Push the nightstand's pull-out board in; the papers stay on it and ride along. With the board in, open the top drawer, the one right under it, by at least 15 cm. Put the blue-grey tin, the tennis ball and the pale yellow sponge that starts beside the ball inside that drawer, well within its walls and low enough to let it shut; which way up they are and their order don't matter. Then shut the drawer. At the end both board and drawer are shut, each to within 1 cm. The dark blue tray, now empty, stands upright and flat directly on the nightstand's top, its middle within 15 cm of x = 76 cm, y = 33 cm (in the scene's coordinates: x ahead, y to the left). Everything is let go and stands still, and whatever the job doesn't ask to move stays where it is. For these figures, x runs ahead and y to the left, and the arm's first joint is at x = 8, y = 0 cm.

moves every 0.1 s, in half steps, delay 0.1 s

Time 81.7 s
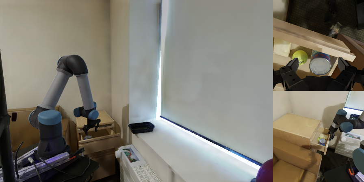C508 R396643542487598517426502433085

R556446448519550518500
R546456458516542515500
R538464467513534512500
R525474477509524508500
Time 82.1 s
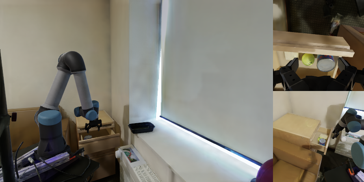C508 R403637536485595527414500450085

R515482487506514506500
R508488491503508503500
R504492496
R501496499
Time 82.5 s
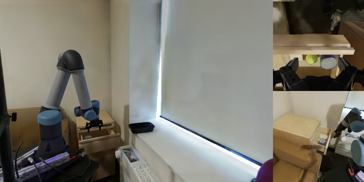C508 R405635535484594530411499455085

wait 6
R500512500
R500524500
R500536500
R499544499
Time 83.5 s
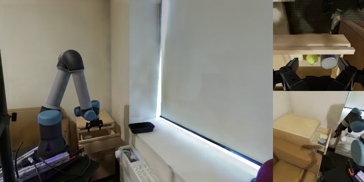C508 R405636535484594531411500455085

R499550499
R499552499
R499552499
R499552499
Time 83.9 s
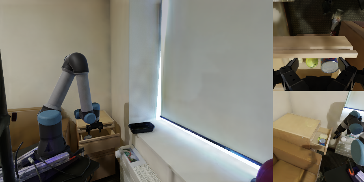C508 R405642535484594531411500455085

R500552500
R500552500
R501552501
R501552501
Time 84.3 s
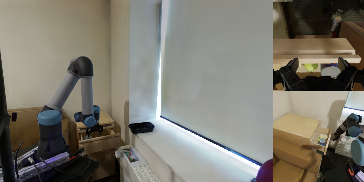C508 R405647535484594530411499455085

R501554501
R501554501
R501554501
R500554503
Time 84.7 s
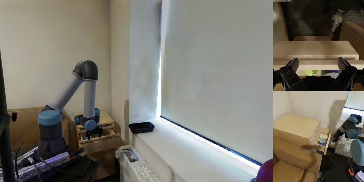C508 R405654535484594530411499455085

R495544511
R489534523
R484524531
R481518537
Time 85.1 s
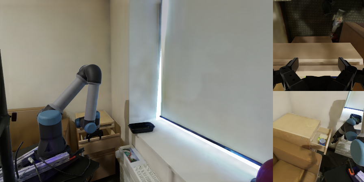C508 R404658536484594531410499455085

R480516541
R478514543
R478514543
R480514539
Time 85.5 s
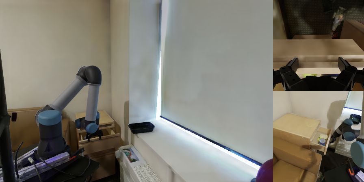C508 R402659541484594531410500455085

R480510539
R480508539
R480506541
R478506543
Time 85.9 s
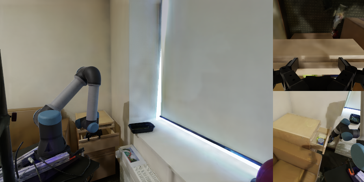C508 R400660545484594531410500455085

R477506544
R477506544
R475506546
R475506546
